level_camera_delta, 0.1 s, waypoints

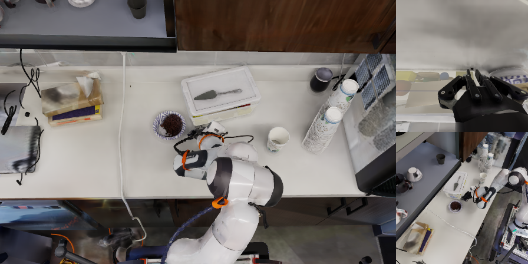R 6 1361 705, -18 72 67, -97 0 -25, 21. Camera 1384, 0 89 45, 100 0 0

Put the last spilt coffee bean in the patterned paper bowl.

R499496499500500501501
